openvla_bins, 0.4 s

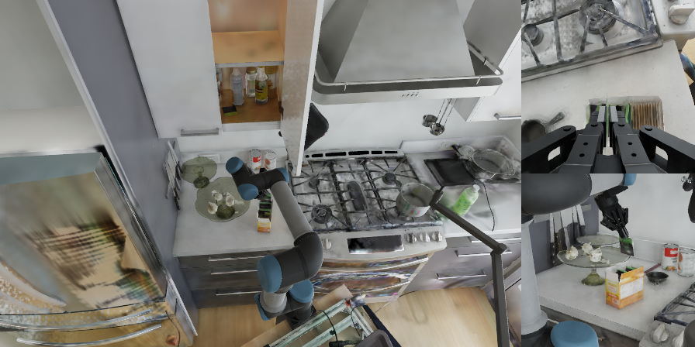R 17 97 1591, 46 47 76, -9 87 -48, 3. Camera 1503, 0 -68 -74

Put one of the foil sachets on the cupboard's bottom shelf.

125 54 75 169 126 125 0
